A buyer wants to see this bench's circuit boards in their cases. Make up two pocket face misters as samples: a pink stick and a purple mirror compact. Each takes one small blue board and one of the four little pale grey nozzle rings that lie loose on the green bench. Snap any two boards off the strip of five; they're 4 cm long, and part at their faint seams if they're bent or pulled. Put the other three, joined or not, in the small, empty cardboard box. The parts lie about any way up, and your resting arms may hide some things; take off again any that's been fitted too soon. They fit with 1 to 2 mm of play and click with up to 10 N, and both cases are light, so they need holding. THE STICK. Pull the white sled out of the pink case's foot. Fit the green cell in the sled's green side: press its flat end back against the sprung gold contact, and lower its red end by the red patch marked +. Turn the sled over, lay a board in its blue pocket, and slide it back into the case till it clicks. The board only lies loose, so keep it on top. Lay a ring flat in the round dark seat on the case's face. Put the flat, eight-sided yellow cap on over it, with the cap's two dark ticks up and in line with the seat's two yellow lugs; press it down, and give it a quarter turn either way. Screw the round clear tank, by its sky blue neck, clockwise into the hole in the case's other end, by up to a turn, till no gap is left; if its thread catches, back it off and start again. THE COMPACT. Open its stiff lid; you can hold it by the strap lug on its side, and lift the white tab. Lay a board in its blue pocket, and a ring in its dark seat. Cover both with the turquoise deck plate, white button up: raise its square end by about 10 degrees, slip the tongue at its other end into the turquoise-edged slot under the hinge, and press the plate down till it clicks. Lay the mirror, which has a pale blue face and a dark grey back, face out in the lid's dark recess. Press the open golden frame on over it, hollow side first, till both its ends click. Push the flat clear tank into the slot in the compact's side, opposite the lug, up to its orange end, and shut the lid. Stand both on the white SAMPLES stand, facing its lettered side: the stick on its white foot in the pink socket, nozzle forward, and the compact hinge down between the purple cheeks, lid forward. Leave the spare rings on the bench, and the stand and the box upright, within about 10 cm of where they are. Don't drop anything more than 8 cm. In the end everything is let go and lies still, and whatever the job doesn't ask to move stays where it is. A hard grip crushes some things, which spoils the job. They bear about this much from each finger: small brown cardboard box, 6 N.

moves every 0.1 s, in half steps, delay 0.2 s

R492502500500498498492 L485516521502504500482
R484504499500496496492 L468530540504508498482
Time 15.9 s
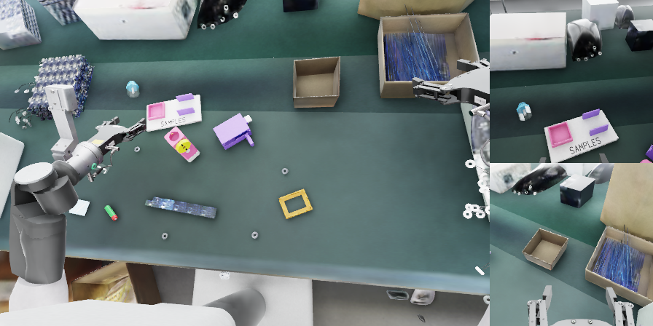C568 R561616324474559577595501532070e555619209 L399648336515559579598502480071e370639212

R480508499500496494494 L452540548504508500488
R488506499e511486481 L467526532
R472510499502494492500e513486477 L469526532500506500500
R458518496499488484500 L468530542504510498500
R442522495499486484500 L452538550504508500500
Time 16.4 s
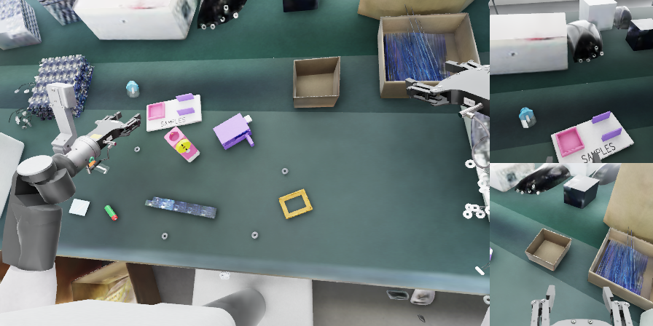C568 R557617324475559577594496534062e555618207 L393655345523556580596500473053e362636215

R466512498500492490500 L467526530
R456514496500490490500 L471524529502504500500
R442520497499486484500 L470530542504508498500
R426524496501482480500 L456540548502508500500
R452516496501488486500 L469526532
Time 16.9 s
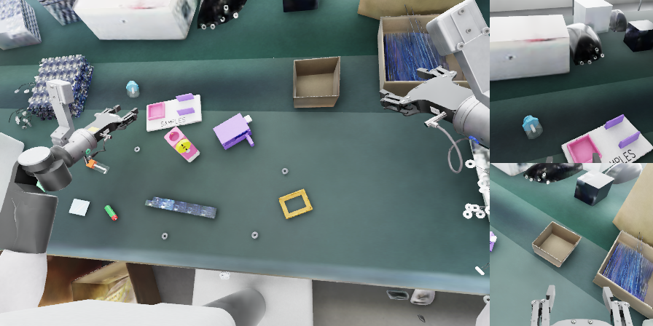C568 R547621323474562574590487542062e556618205 L386661354528553580595500467053e356633221

R452516496499488488500e508490494 L471526531502506500500
R442520497499486482500e510488498 L470532542506510498500
R426524494499482480500 L454540550504508500500
R452514496501488488500 L469526532
R458510498503488488500 L470524534502506500500
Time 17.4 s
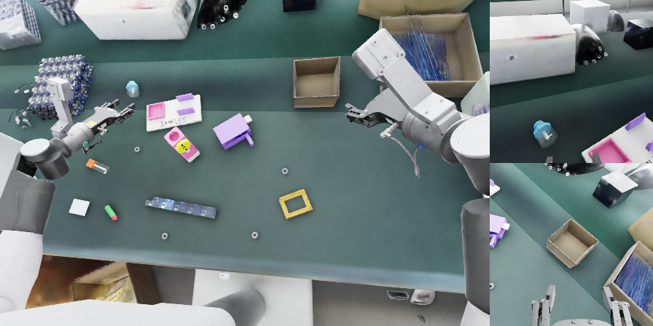C568 R532626323475566571581474553062e557616204 L378669364535549580592500460053e353630230

R450514498503486484500 L468530544504510500500
R436518495503482482500 L454538550502508500500
R462508498504488490500 L472522533
R460508498505482488500 L489508515
R450514500511474481500
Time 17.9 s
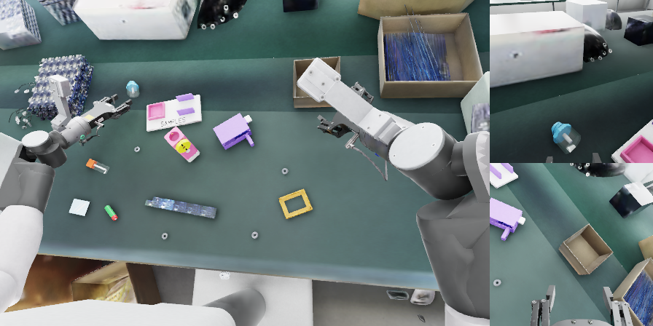C568 R520630322475568569570463561062e558615205 L370677373540547578589500454053e354627242

R440516497513470479500
R446518495513470479500
R448518495513468479500
R448520495513468479500
R448516497513470481500
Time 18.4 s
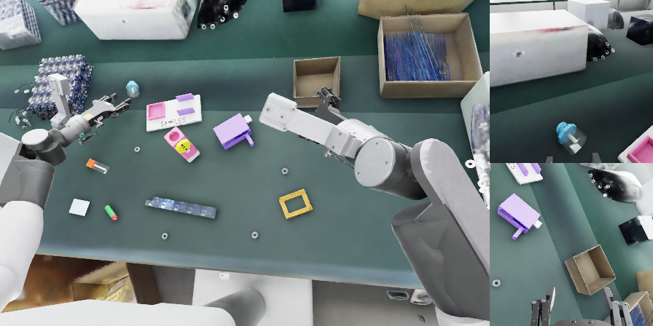C568 R507633322470565570547446570062e560613206 L369677375540547578589500454053e354626244

R448514497513470481500
R450514496513470479500
R448514497513468479500
R448514499515468481500
R452514500515470481500
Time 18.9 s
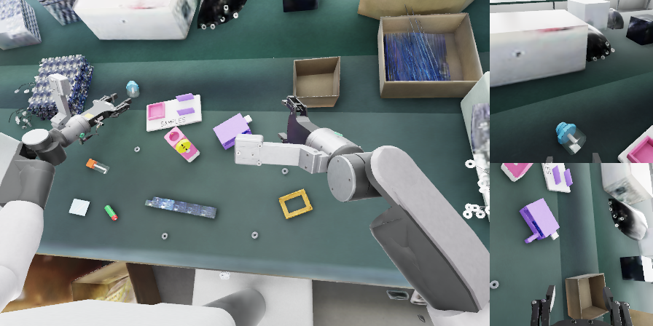C568 R494638321462563568516432571062e562610209 L369677375540547578589500454053e354626244

R452516498513470481500
R450514500513470481500
R450514500515470479500
R450512500515470479500
R454512500515472481500
